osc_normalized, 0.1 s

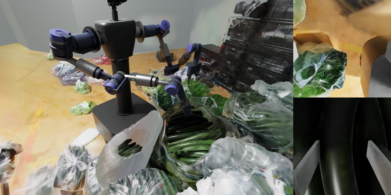R 662 65 755, 22 34 -91, 78 -63 -4, 47. L 417 463 788, 0 -1 -100, -4 -100 1, 90. Camera 1011 -644 1411, -61 55 -56, 67 74 0

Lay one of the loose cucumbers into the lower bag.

[0.001, 0.001, -0.002, 0.000, 0.000, 0.000, -0.02, 0.000, 0.000, 0.000, 0.000, 0.000, 0.000, -0.99]
